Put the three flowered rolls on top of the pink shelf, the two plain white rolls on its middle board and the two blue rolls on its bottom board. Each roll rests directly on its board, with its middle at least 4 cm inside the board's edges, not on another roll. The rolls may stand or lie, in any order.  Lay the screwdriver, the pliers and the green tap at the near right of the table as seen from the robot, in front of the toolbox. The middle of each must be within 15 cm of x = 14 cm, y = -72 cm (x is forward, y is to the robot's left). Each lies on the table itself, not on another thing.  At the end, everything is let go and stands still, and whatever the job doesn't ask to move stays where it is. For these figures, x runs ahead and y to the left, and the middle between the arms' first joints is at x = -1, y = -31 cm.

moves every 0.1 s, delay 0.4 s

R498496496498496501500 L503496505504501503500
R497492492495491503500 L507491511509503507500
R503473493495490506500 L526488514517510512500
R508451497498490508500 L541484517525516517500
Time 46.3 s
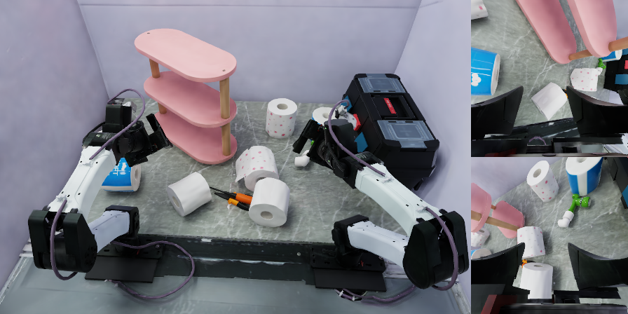C544 R557678446490541591590543491087 L444678444524559577586451511087

R508442502502492508500 L560487510533521520485
R505451503504494506500 L568486504539522521485
R500476501501495503500 L570488491543521520489
R499490501500497501500 L568486482545518518500
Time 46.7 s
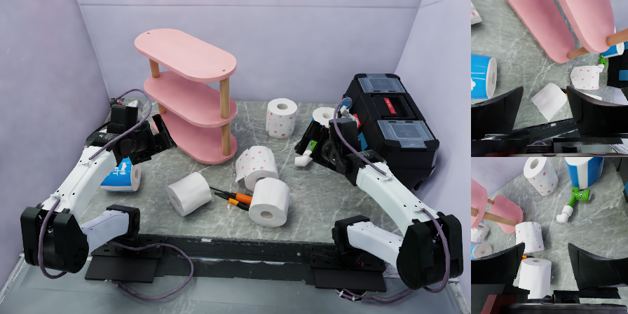C544 R559677444485546588589545491087 L449678444527556578590456501087

R499492501 L560485470545514515500
R500489503 L554483461545512513500
R501488503503499499500 L547483452543510511500
R501488503503499499500 L544482446541508510500
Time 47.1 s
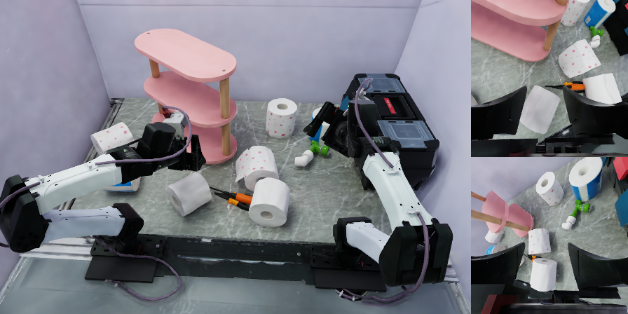C544 R562664445481542589586551494087 L474681438546541579589483457072

R501488503503500499500 L545487445536506509500
R501488503503500500500 L547493445531504508500
R501489503 L546500458523502504500
R501492503 L549501466516502499500
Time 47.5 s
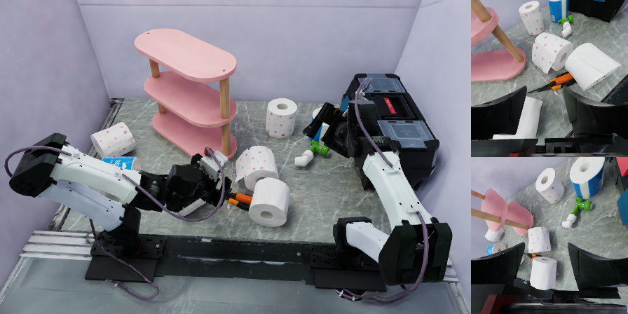C544 R562665445480543588586551495087 L495686420562522575570525434072

R500496502 L537502482508500496500
R499498501 L525504493504499496500
L513496499501498494500
L508492500499498493500
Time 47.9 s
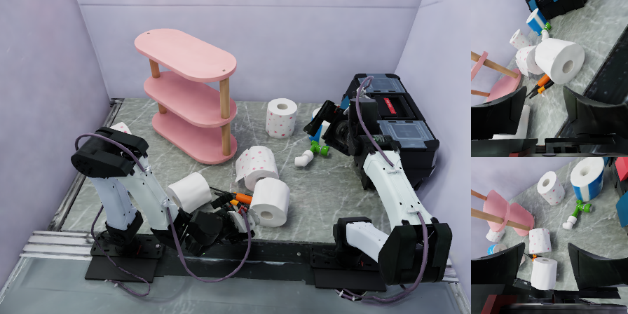C544 R562663445480541589586551496087 L511695401569513571551561439072

L506490500499499494500
L505489500499499494500
L504491500499499495500
L504492500499498495500
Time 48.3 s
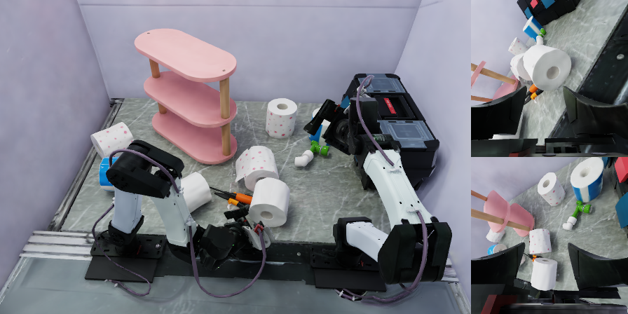C544 R562662446480541589586551496087 L517700398570510571548567443072

L503493500499499496500
L502495500499499497500
hold
hold
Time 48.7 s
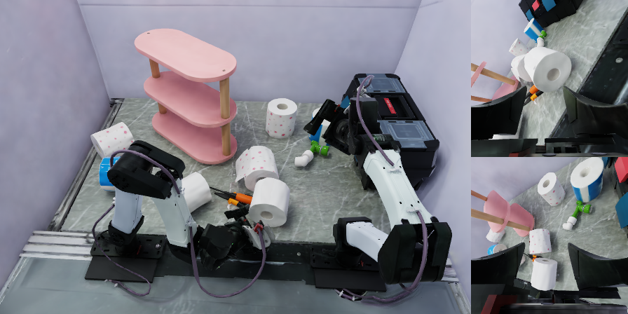C544 R562662446480541589586551496087 L518698398570508571550565443072

hold
L500500506500497501500
L499500511500494501500
L501500517500493501500
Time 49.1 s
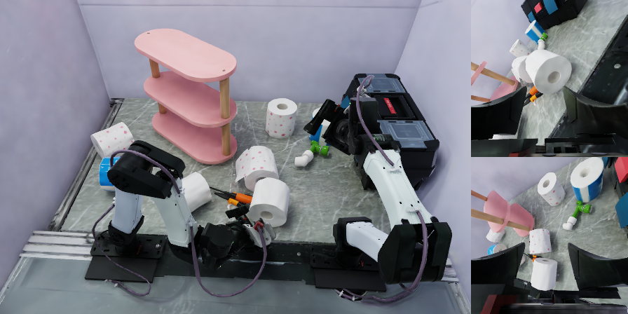C544 R562662446480541589586551496087 L519697398570507571552563443072

L501502520500493501500
L501505519500494502500
L501508518500495502500
L502509516500495503500
L502510515500496503500
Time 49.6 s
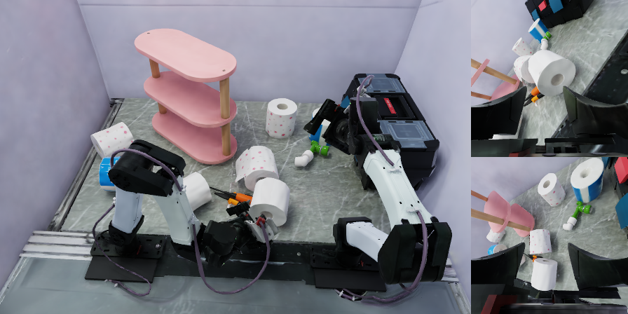C544 R562662446480541589586551496087 L519696401566506575556562445072

L504509514500496502500
L503510514500496502500
L503510515500496502500
L503509515500496502500
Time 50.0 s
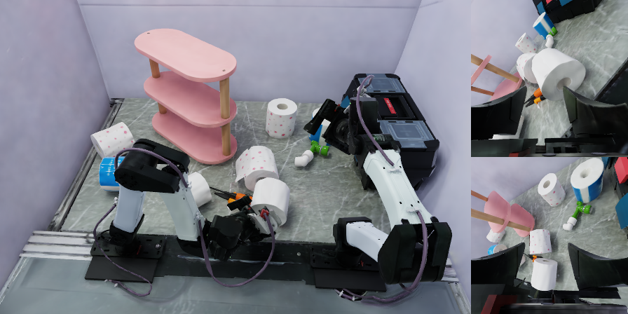C544 R562662446480541589586551496087 L519696407561506579559562449072

L503507514499497501500
L504507512499497501500
L503506508
L503506504
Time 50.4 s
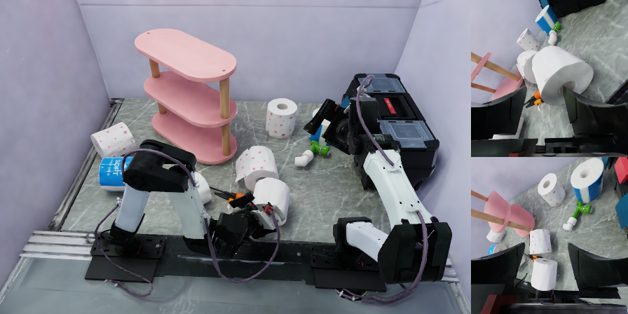C544 R562662446480541589586551496087 L520699412557507582561564453072

L501505501
L501505501
L501505501
L501505500
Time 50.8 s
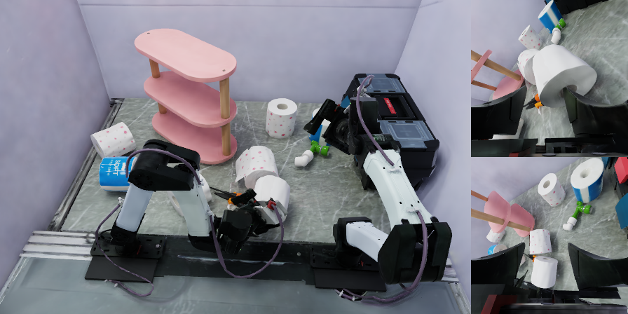C544 R562662446480541589586551496087 L521699415553506584563564455072

L501505500
L501504500
L500504500
L500503500
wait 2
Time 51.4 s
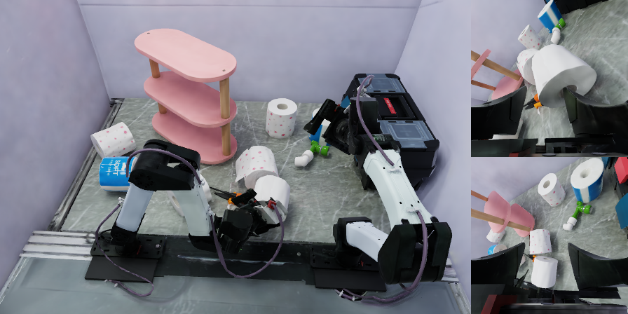C544 R562662446480541589586551496087 L521700415553507584563563455072

hold
hold
hold
L497497501501500501460
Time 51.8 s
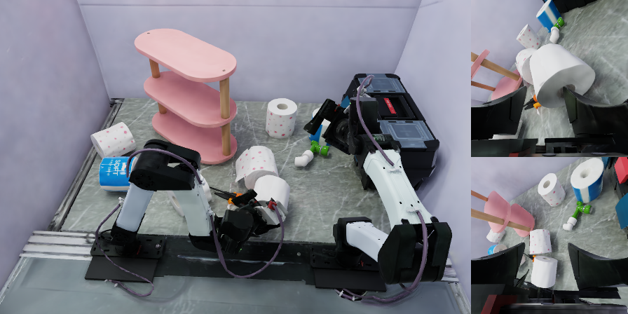C544 R562662446480541589586551496087 L521701415554508584562564454072

L495495501501500502460
L492491502501500501460
L490488502501500501460
L490489502500500501462
L492490502501500501464
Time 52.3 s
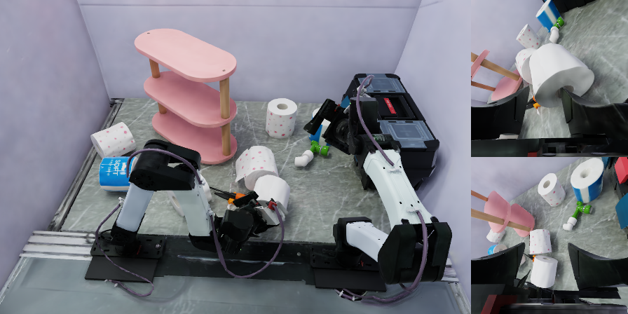C544 R562662446480541589586551496087 L521701415554508584562564454051

L493486501501500501465
L494481501501500501465
L495474501500500499490
L496468501500500496490
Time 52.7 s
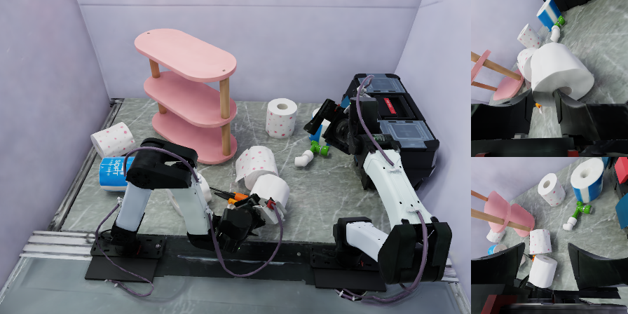C544 R562662446480541589586551496087 L520700416554509584561565455035

L497473501500500495490
L498481500500500496490
L498488500
L499489500
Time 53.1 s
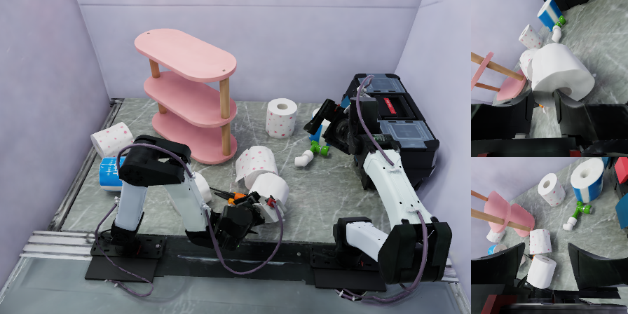C544 R562662446480541589586551496087 L519697416554510584559567455034

L499488500500500496490
L499487500500500496490
L499487500500500496490
L499490500500500496490
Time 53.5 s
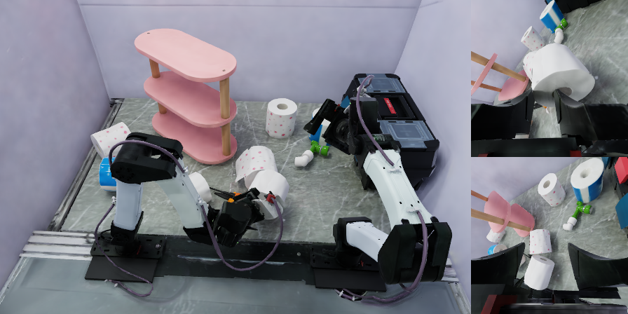C544 R562662446480541589586551496087 L519694416553510584559566455034

L499496500
hold
hold
hold
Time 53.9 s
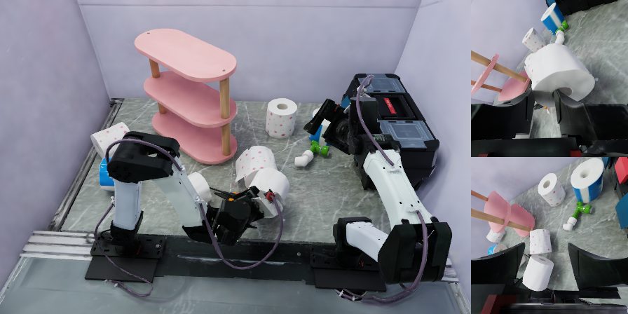C544 R562662446480541589586551496087 L519692416554508584561565454034

hold
hold
hold
L500502500
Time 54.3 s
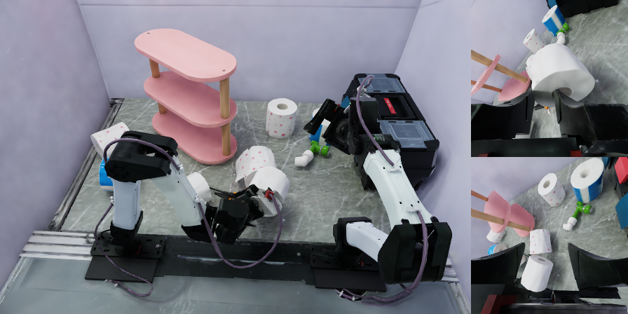C544 R562662446480541589586551496087 L519691416554508584562564454034

L500503500
L500503500
L503498497500505503490
L507493493499511505490
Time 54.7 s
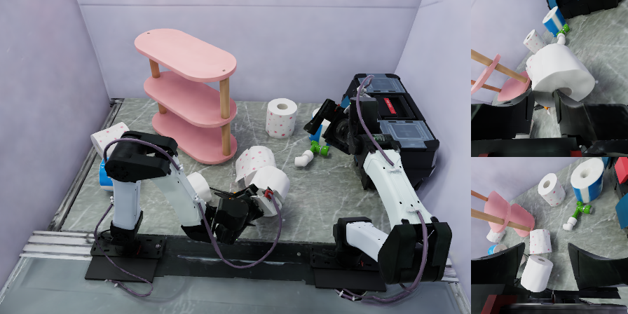C544 R562662446480541589586551496087 L519691416554507584563563454034

L506474492498521502490
L504455492496530497490
L490439502495533490490
L481436509495535486490
L466448516498532487490
L458460518501529489490
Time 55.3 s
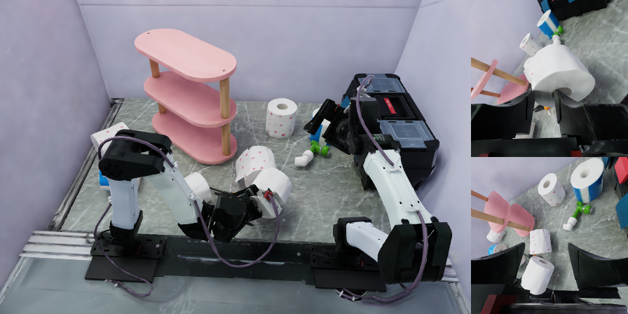C544 R562662446480541589586551496087 L519688415562510578556564448033

L452474516504524493490
L449482514506521495490
L447489512507515499490
L446494512507512502490
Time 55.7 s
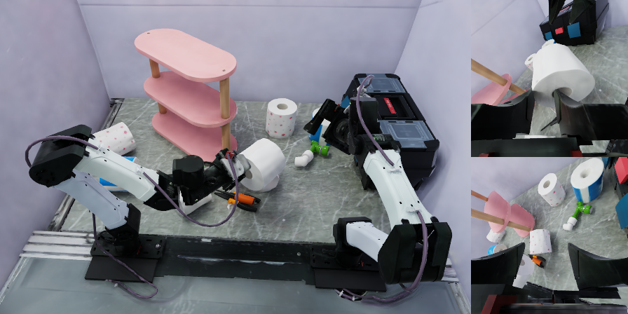C544 R562662446480541589586551496087 L507666424578496562555551434033

L445496512506506507490
L445497514505503510490
L445495516501500513490
L444487519500498514490
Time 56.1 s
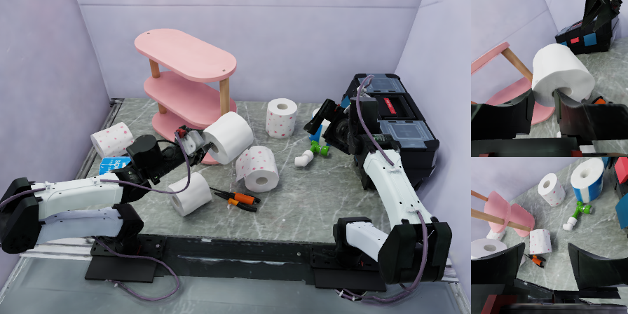C544 R562662446480541589586551496087 L483655437579482559559552438033

L444474524499497513490
L444468529499497512490
L445474535498499510490
L443479540497499509490
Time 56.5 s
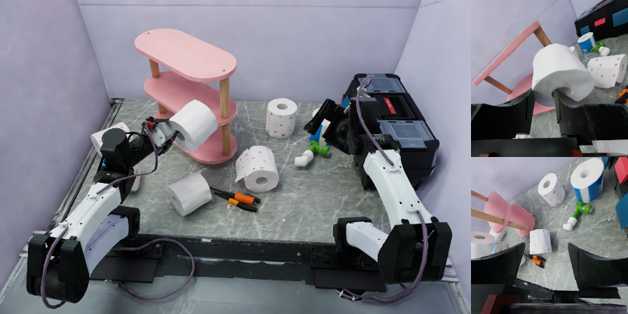C544 R562662446480541589586551496087 L458654447571485569562561450033

L444487546497501508490
L445489550499503507490
L454498549499504506490
L463504547500505505490
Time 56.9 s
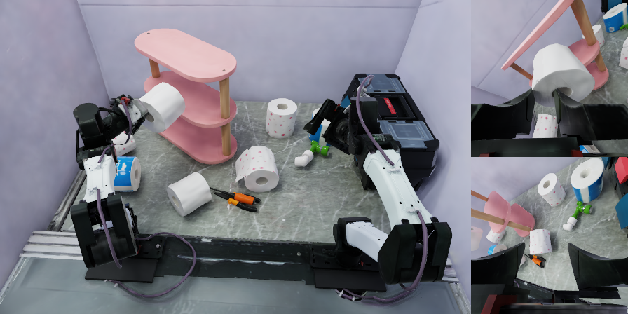C544 R562662446480541589586551496087 L436647460562494578562565456033

L479503535501505504490
L490500525501505502490
L499493511502505502490
L503487504503504502490
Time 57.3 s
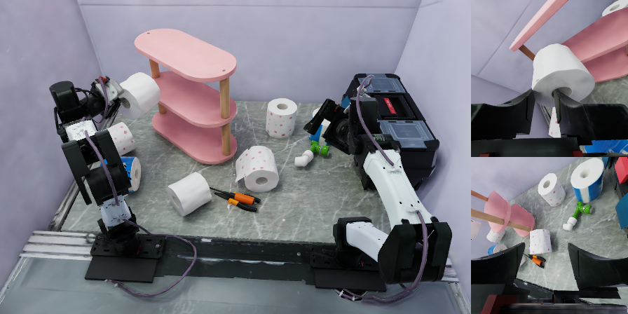C544 R562662446480541589586551496087 L416649478559502581562563453033

L505486501504504502490
L505488500503504501490
L505488500503504501490
L505490499502504501490
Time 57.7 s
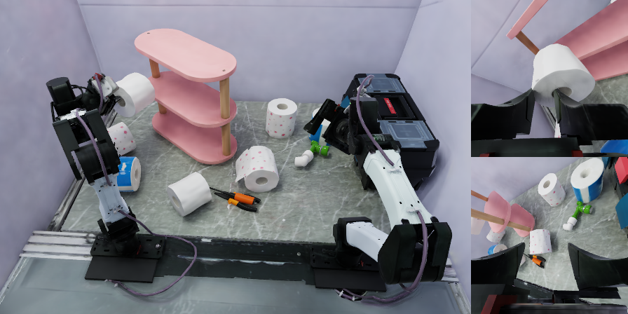C544 R562662446480541589586551496087 L410653486560504580561562451033

L505491500501504500490
L503494500
L502498499
L501503499
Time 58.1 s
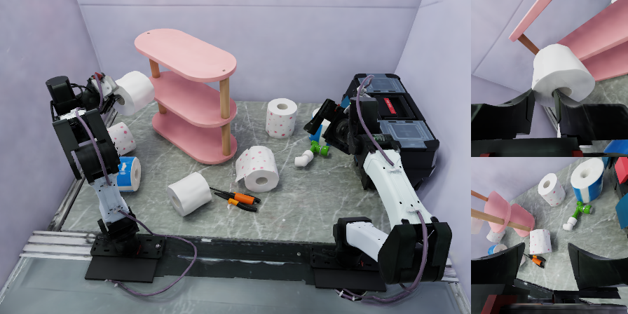C544 R562662446480541589586551496087 L410652486560503580560564452033

L500504500
L500504500
L500504500
L499503500
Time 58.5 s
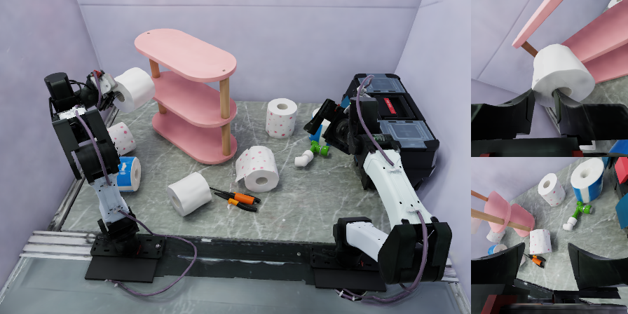C544 R562662446480541589586551496087 L411649486563502578558566452033

L499502500
hold
hold
hold
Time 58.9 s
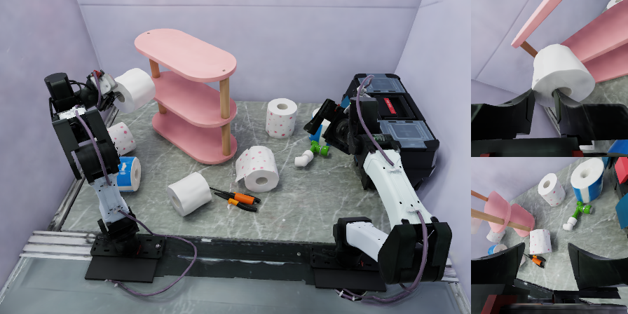C544 R562662446480541589586551496087 L411649486563503578558565451033

hold
L501498505501498500490
L503496508501497500490
L506495512502497500490
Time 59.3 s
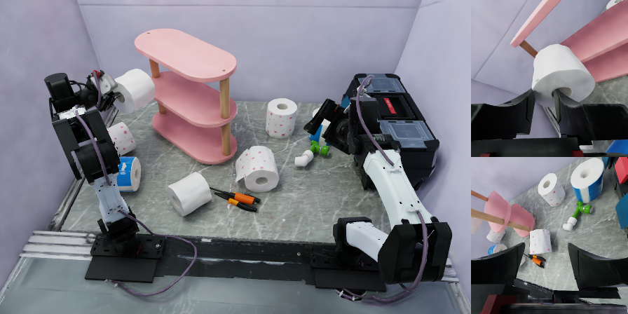C544 R562662446480541589586551496087 L411650486563503578558564450033

L509492515503497501490
L509491516504498501490
L509489516504497502490
L508488516505498502490
L509488516505498502490
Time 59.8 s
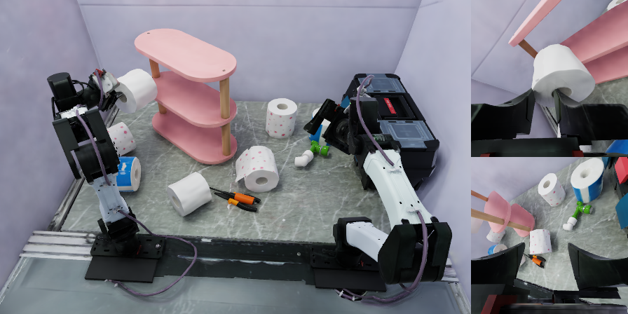C544 R562662446480541589586551496087 L413650488562503578560562450033

L509490514505499502490
L509491512505499502490
L505490508505499502490
L502489506505499502490
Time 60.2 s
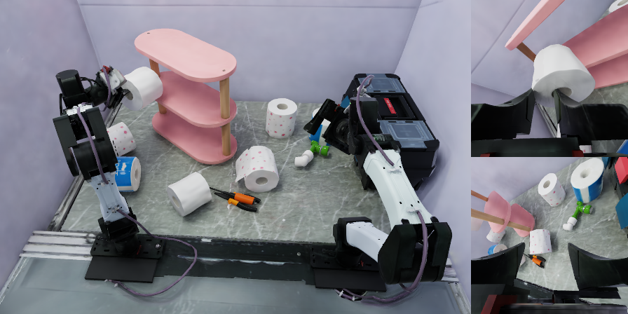C544 R562662446480541589586551496087 L416650492562503578560562449033

L499489504505499502490
L499489503505499502490
L500489503505499502490
L500489503505499502490
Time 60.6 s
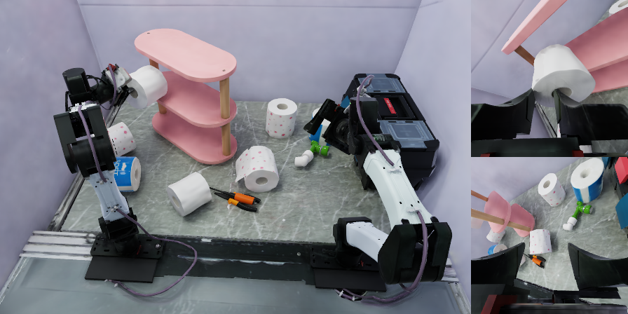C544 R562662446480541589586551496087 L419651494563503578560562449032

L500490503505499502490
L500492502504500502490
L500496501
hold
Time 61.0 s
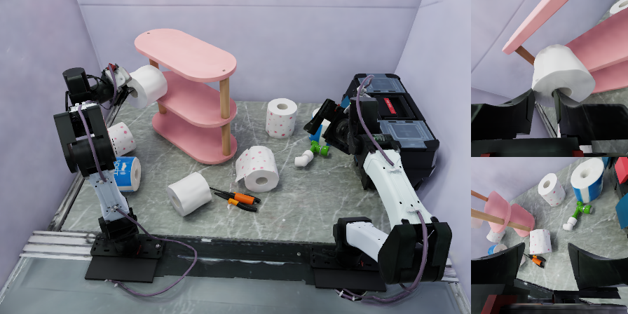C544 R562662446480541589586551496087 L419650495562503578560562450032

hold
hold
hold
hold
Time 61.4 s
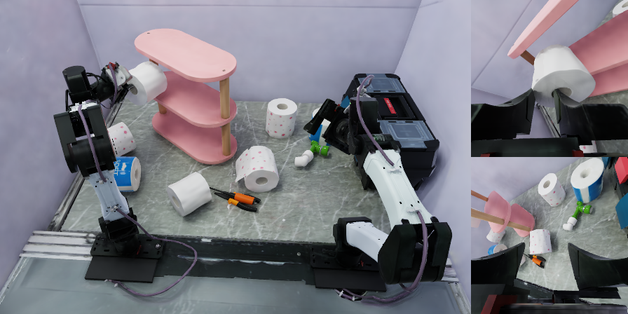C544 R562662446480541589586551496087 L419648495562501578559565452032

hold
L505498508502499499490
L509495517504497498490
L518494526506498497490
L522493531508498496490
L524494533508498496490
L523495534509498495490
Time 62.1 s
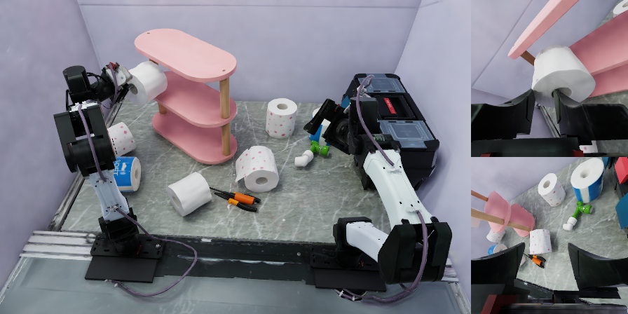C544 R562662446480541589586551496087 L420648496562500578559565453032

L522497532507498497490
L519498530505498498490
L514499521504498499490
L510501514503498499490
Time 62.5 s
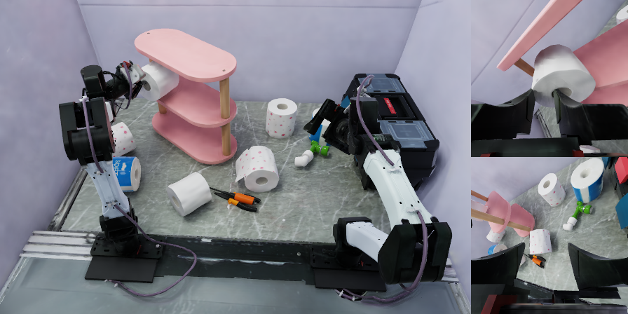C544 R562662446480541589586551496087 L429650505564496577560565454032

L504502507
L501503504500498499490
L499503503498499499532
L498503502498499499532
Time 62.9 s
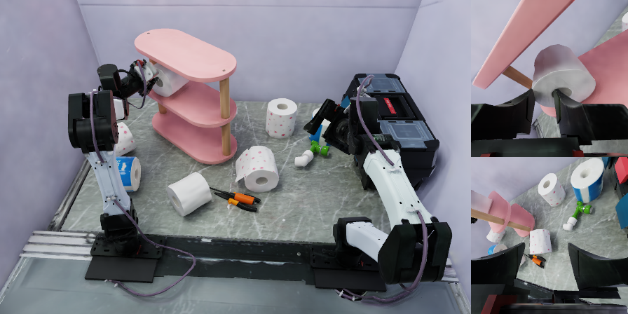C544 R562662446480541589586551496087 L436652514565492576560566455032

L498502502498499499530
L499511500496499498500
L499512500495499498500
L499511500495499498500
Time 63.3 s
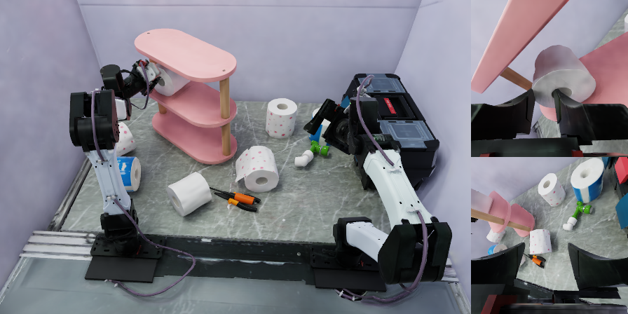C544 R562662446480541589586551496087 L437651515564490576560567457046

L499511500495499499500
L499511500495499499500
L499511500496499499500
L499510500496500499500
L499510500496500499500
L500509499497500499500
L500507499
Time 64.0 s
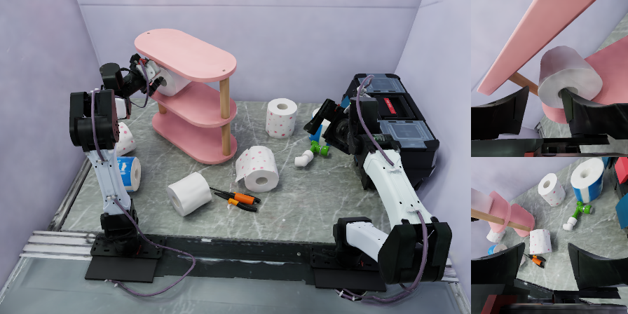C544 R562662446480541589586551496087 L437650515564489576561568458063

L500504499
hold
L500498500
hold
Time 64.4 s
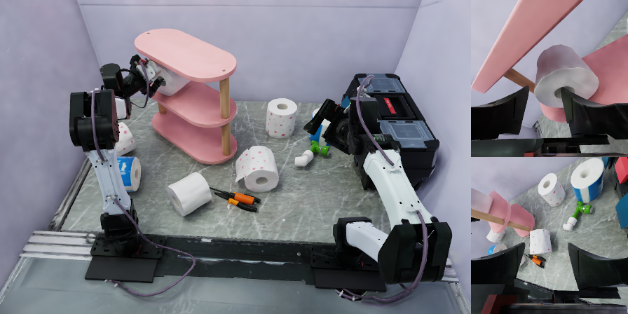C544 R562662446480541589586551496087 L437652515564491577562566456063

L500498500
L500498500
L500498500
L500498500
L500498500
hold
L500498500
R512501501501501492500 L500496498
R524502502502502485500 L501494496500499500500
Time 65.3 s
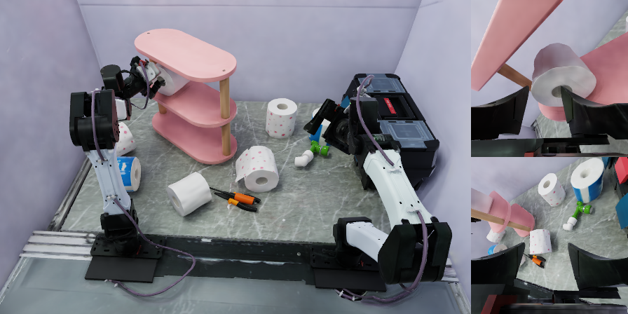C544 R562662446480541589586551496087 L437653515563492577562565456063

R543501504503506476500 L500491491
R559500505503510470500 L499488487501499501500
R554499504502510473500 L497487482502498501500
R543497503501508479500 L495485479503498501500
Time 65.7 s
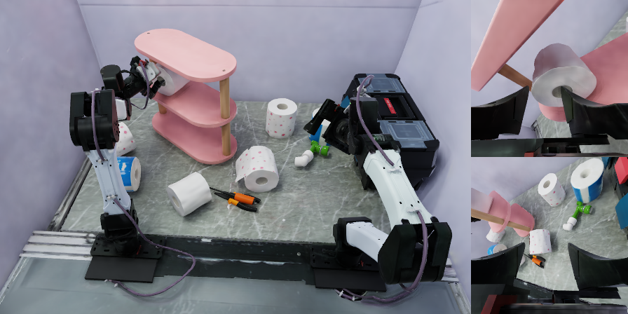C544 R563662446481541589587550496087 L437653515563491577562565456063

R524498501500505488500 L491484475503497501500
R514499501500503493500 L487483473504496501500
R509500501499503496500 L487482470503494501500
R508500501499503497500 L490482468503494501500
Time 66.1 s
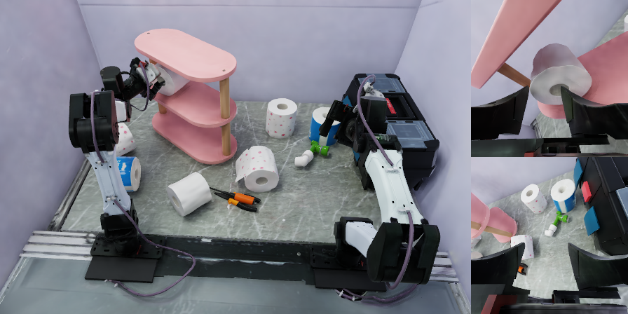C544 R576662447496540591595530490087 L437654513563492577562565456063

R508500501499503497500 L510482458503493501500
R507500501499502498500 L525485448503493501500
R507500501499502498500 L540493440502493501500
R506500500 L551497438503494502500
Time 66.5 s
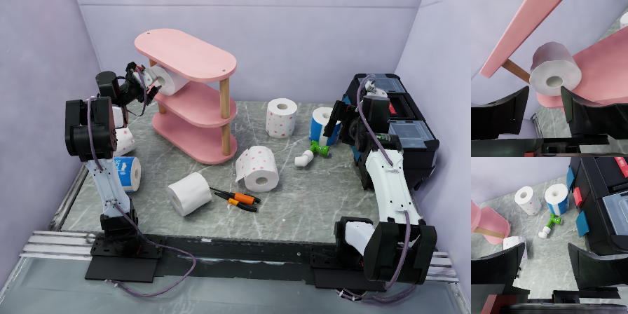C544 R579662447500540592596525489087 L435653505561492579564565458063

R505500500 L550509442502493503510
R503500499 L546520446500492503510
L543529451498492505508
L542532454498491507500
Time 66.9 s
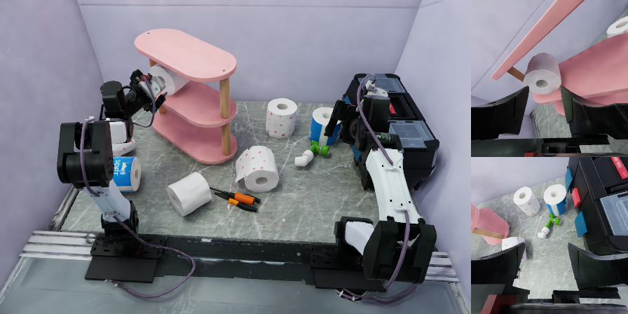C544 R580662448501540592596524488087 L445649488558489580565566462063

L543532457498491511500
L545532459498491514500
L546530462498490519500
L547531464499489523500
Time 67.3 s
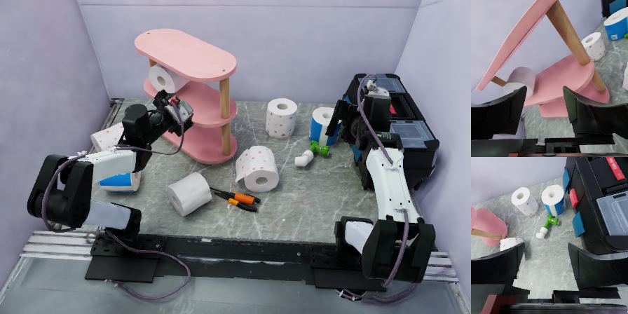C544 R581662448503541591597523487087 L467655467562489578562567460073

L549531465501488526500
L552522468505487526500
L553521470509487526500
L554525470511487526500
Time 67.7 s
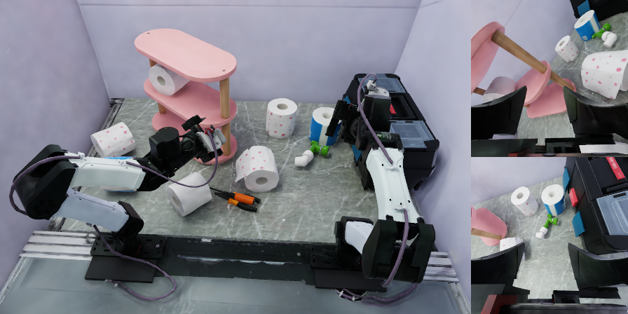C544 R581662448503541591596523487087 L489667450566501575551573454073

L545531477511487524500
L538532484510488521500
L524523495508490514500
L517514500506493509500
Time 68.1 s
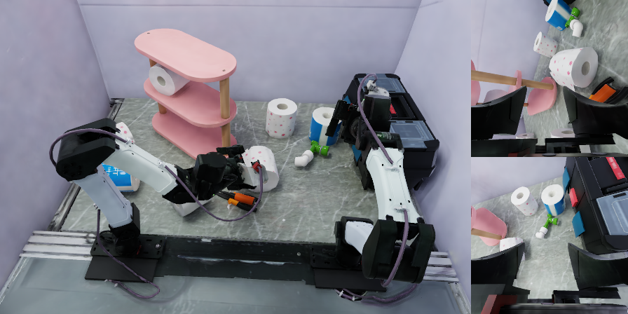C544 R581662448503541591596523487087 L511681435562520576527586456073

L507501503504495504500
L505493502503497501500
L504489501
L504489500
